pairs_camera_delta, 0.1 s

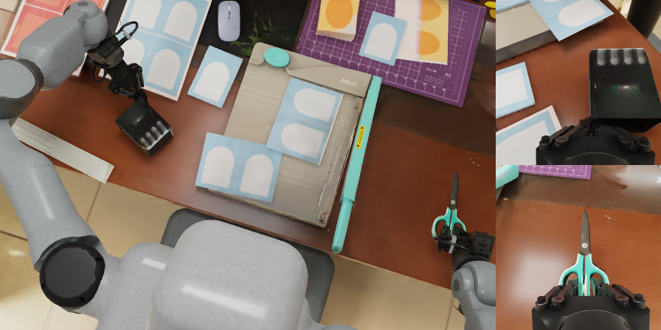R 468 145 1486, 10 -27 96, 99 15 -6, 22. L -256 -152 1621, 38 55 74, -71 69 -15, 4. Camera 1589, 0 -22 -97

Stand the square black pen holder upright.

R: position x=-8 y=-18 z=-21 rotation rx=+1.4 ry=+2.4 rz=-6.3 grip=-22 | L: position x=+4 y=-5 z=-24 rotation rx=+3.2 ry=+0.6 rz=+2.0 grip=-4
